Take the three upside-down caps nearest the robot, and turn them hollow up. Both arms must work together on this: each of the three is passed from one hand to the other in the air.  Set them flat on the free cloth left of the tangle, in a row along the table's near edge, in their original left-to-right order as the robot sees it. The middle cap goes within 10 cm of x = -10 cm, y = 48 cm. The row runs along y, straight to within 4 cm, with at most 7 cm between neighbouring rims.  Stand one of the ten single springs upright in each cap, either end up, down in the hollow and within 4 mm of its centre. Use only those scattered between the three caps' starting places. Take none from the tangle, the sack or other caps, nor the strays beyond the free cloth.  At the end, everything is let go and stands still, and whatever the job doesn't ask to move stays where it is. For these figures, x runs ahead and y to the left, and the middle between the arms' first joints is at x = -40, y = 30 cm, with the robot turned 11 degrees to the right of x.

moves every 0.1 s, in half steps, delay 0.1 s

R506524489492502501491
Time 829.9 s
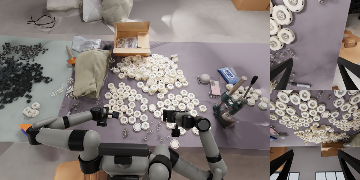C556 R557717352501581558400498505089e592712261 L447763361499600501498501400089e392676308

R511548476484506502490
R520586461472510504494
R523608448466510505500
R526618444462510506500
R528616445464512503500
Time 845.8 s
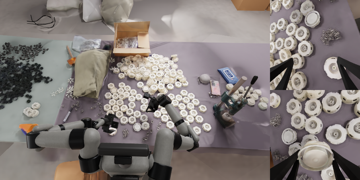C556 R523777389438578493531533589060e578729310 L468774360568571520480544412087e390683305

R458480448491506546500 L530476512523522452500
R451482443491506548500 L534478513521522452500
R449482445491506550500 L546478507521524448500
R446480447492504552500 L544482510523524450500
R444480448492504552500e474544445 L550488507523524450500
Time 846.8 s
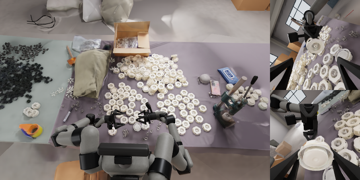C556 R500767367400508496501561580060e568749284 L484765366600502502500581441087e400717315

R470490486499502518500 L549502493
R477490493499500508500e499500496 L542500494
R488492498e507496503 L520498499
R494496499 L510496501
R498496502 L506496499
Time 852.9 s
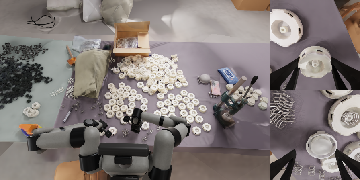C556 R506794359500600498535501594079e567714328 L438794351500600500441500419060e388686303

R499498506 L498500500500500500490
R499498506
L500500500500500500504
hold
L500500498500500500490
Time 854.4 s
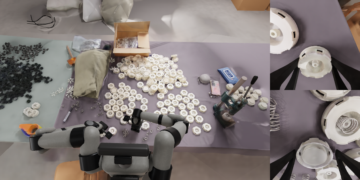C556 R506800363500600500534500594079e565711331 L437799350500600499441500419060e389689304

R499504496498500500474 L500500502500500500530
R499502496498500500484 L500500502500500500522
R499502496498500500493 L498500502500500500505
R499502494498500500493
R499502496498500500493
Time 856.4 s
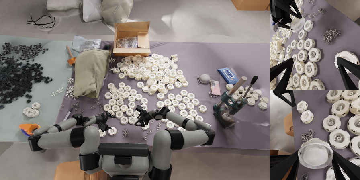C556 R502775364422562492524542587060e589697312 L464771361584553507465565433087e389692305

R500472498488508552490e514540470 L581476514509508436500
R493474497488508552490 L581480512509510436500
R485480494488508552490 L572488506507508448500
R477480497490508552490 L561494503504506461500
R474488500492506544490 L558492497503504479500
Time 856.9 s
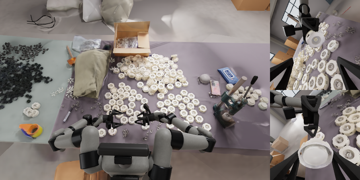C556 R500767365401515495505558581060e590706306 L483765365600503502499580440087e398719311

R473494496493502533490 L553500502501500494500
R481498497496502517490 L548496499
R488498500499500506490e497520492 L538498496
R496498501e499512494 L523498495
L510500497
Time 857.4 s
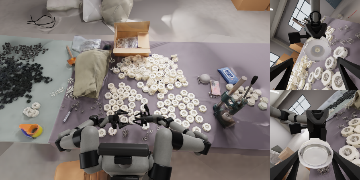C556 R496765366400500497498561580060e588714305 L491765366600499504503580440087e402725312

R497504494 L504502497
R499506494 L504502497
R499506496 L503500495
R499504496 L503500495
hold
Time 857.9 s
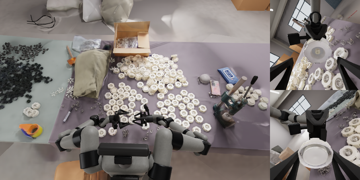C556 R496766365400500497498561579060e588714305 L492765366600499503502580440087e403725312

hold
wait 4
L507502493
L516502485
L526500486
R500500500500500500504 L529502494
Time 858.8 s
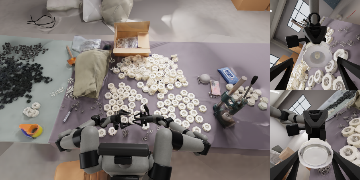C556 R496766365400500497497561579060e588715305 L495765365600500502501581441087e403725312

L522502501
R500500502500500500490 L520498499
L512500498
L508500499
L504500499500500500465
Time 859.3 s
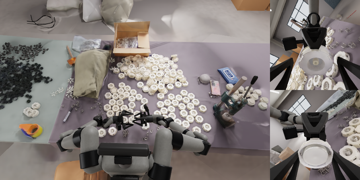C556 R496766365400500497498561579060e588715305 L499765364600500502501580441087e404726312

L502502500498500500465
L500502498498500500477
R500500500500500500504 L500500498500500498493
R500498500500500500490 L500502498500500498493
R500498498500500500493 L500500500500500498493
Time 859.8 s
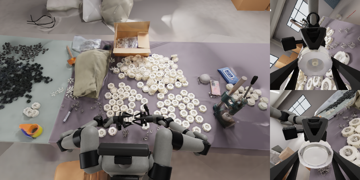C556 R496766365400500497497561579060e588715305 L499766364600501502501580440060e404726312

R500500500500502500521
R500500500500502500520
R500498498500500502515
hold
hold
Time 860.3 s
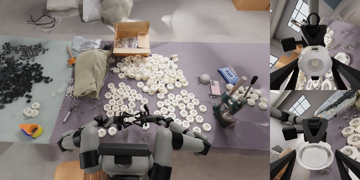C556 R496766365400500496497561579078e588714304 L499765364600500502501580440060e404726312

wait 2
R514500502 L484500500
R531500502 L468500501
R562498507506496485500 L437502499496496517490
R587500515510492470500 L411506499495492533490
R607494527517486451500 L388504494493492550490
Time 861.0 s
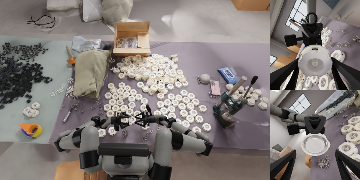C556 R505767364400508494500559580078e591709304 L490766362600509503494579439060e399718310

R613488538522482442500 L381506489492490558490
R618484543523480438500e516428502 L377510486491490564504
R614482544523480438500e512442500 L376510484489490564500
R611486538521480438500 L376512484491490564490
R609486536519480441500 L378514482491488564490
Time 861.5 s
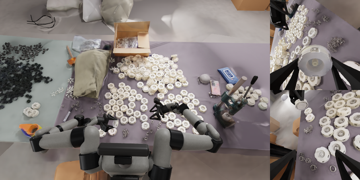C556 R530765373417554486511541590078e594694304 L464770358584554506463564433060e388691303

R610484544521482440500 L380518479491488562490
R613478550523482440500 L382518479491490562504
R615478550521482440500 L382526479491490564500
R612478548521484438500 L385530477491490564490
R593480543521484438500e500490500 L393544475489490562490
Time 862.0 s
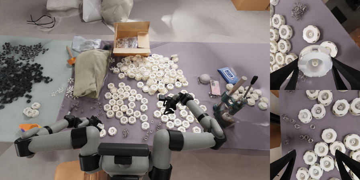C556 R558763383458590488510518598078e594685306 L435776352543590506443532424060e387672295

R572482534521482440500e500496500 L399554476489490562490
R543492520516484455500 L435560483493492548504
R534500509509490466500 L470562486493496533500
R519496507505496481500 L499554492494498515490
R505490505503498493500 L503544495
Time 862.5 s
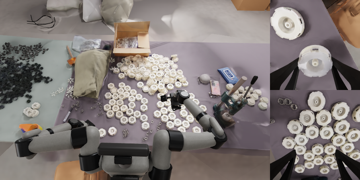C556 R573761390499600499501501600078e594683306 L417790349501600501441502419060e387673294

R501492504 L498524498
R500496502 L494510499500498502504
R500496502 L500500502
R500496502 L501498504502500502490
L501498504
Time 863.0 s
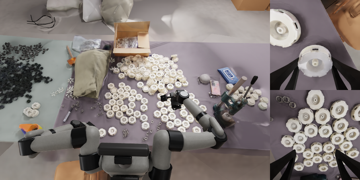C556 R573760390500600500501500600078e594683306 L417794347500600499441499419060e387677296

hold
L500500502500500500504
hold
L500508502500500500490
L500518500
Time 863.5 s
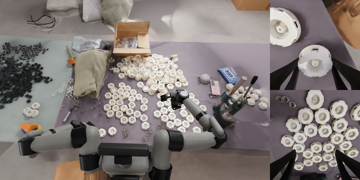C556 R573760391500600500501500600078e594683306 L417794348500600500441500419060e387678297

L500524500
L498526500500500500504
L500516500
L498510500502500500490
L498504502502500500520
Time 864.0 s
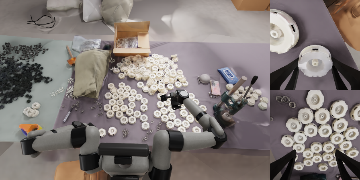C556 R573760391500600500501500600078e594683306 L417799348500600500441500419060e387681298

L498504500500500500521
L498502500500500500516
hold
hold
hold
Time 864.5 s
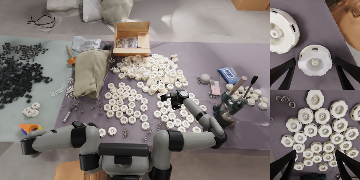C556 R573760391500600500501500600078e594683306 L417799347500600500441500419078e387680297

hold
L498478502
L498456502
L537442503500502500500
L573440501500504500500
L613454495498508498460
L631464499498512498460
L640470504500514498468
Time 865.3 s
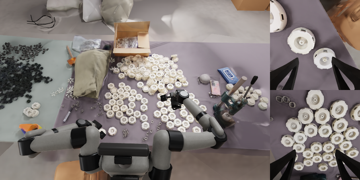C556 R573760391500600500501500600078e594683306 L431787348499600500438500421056e387678297

L644474501500514498488
L641478499500514498500e528558565
L646480501500514498500e540558579
L643476511502516500500
L642478515504514499500
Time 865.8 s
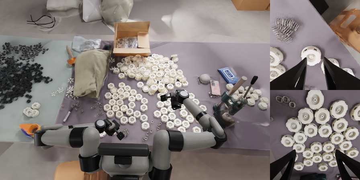C556 R573760391500600500501500600078e594683306 L465783348500600499430499428032e393692311

L643488499500514498500
L643492497500514498500e594556587
L643494499500514498500e608542585
L644490501500516498500
L645498497498516498500
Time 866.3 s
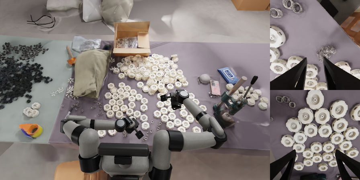C556 R573760391500600500501500600078e594683306 L498781350500600502423501436032e414707330

L643506495498514500500
L614522491498510500500e610518536
L588530493500510498500e586508524
L546536493498506498500
L514542498
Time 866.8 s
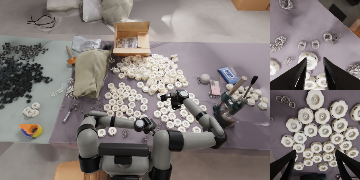C556 R573760391500600500501500600078e594683306 L527786351501600502418502444032e438715340

L500538488
L499532490
L501516494e506498501
L501506494e505494503
L501500494
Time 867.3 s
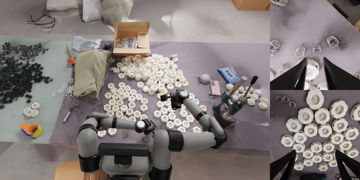C556 R573760391500600500501500600078e594683306 L526793350501600500418501443032e440717339

L501498496
L499498496
L501498496
hold
hold
hold
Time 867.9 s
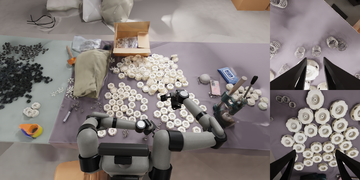C556 R573760391500600500501500600078e594683306 L526793350501600500418501443032e441717339

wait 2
L501506492
L504512483
L506518487
L504524497
L501522504
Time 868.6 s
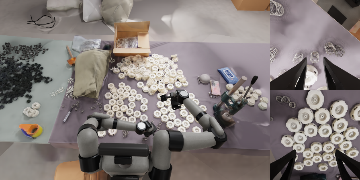C556 R573760391500600500501500600078e594683306 L526796347500600499418500443032e441718339

L498516502
L504508499
L502506500
L500504502502502500475
L501502504502502500475
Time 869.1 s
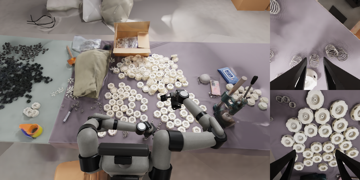C556 R573760391500600500501500600078e594683306 L526798347500600499418499443022e442719338

L501502504502500500486
L501502504
hold
hold
L500480502502500500505
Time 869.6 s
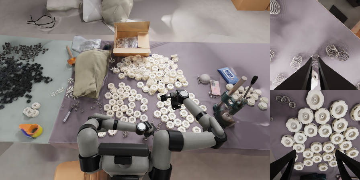C556 R573760391500600500501500600078e594683306 L526798347500600500417500444012e441718338

L498458502
L466434503500498500500
L432426506498496502500
L383442517499490504500
L363452520499486504500e386420479
L351466516499486504500e379416461
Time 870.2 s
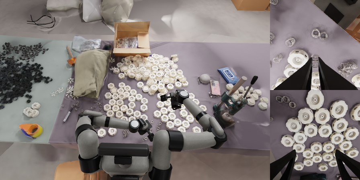C556 R573760391500600500501500600078e594683306 L514784348501600501418501442012e428708338

L353468518500488502500
L352476514500488502500
L352482512498488502500
L353490518500488502500
L353498518500486500500
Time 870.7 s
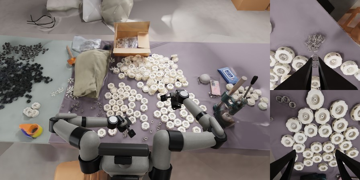C556 R573760391500600500501500600078e594683306 L475779352500600501424501435012e402690323

L384520509498488500500
L414534509498490500500
L464544501e500502498
L492542497e508516511
L504534497
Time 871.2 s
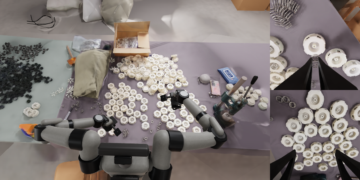C556 R573760391500600500501500600078e594683306 L456786354499600501428500430012e394683313

L510526499
L504514499
hold
L503496504
L503496504
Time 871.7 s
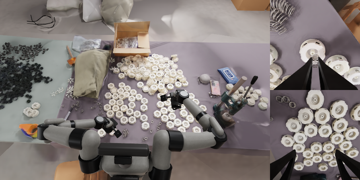C556 R573760391500600500501500600078e594683306 L457790353500600499428499430012e396686315

L503496504
L503496504
L501498504
hold
L505506503
L509512505
L507514503
L500512500
L498510500
L498510500
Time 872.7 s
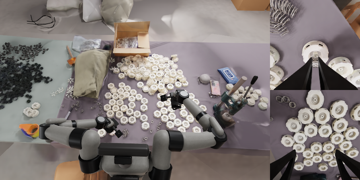C556 R573760391500600500501500600078e594683306 L458792354501600499428500431012e396688316

L498512500
L498512500
L498512500
L498510500
L498506500
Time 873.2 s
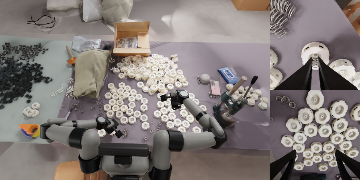C556 R573760391500600500501500600078e594683306 L458794353501600499428500430012e397689317

L498504500
hold
L496502503
hold
hold
hold
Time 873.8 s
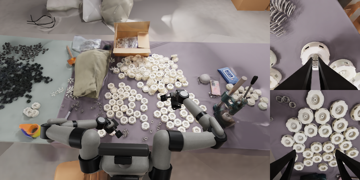C556 R573760391500600500501500600078e594683306 L458795354500600499428500430012e397690317

hold
L500500498500500500522
L500500500500500500522
L500500498500500500516
hold
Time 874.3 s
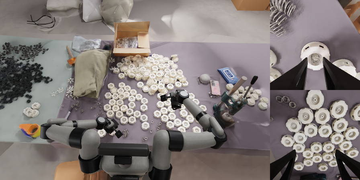C556 R573760391500600500501500600078e594683306 L458795354500600499428500430031e397689317

hold
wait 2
L502482500
L500464500
L533446493
L556440486500494502500
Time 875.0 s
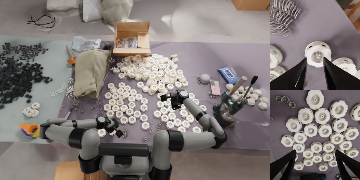C556 R573760391500600500501500600078e594683306 L459789355500600502428501430032e398689318

L599448471498492500500
L628460461496494499500
L638472459496494499500
L637478457496494499500
L640486459498494498500
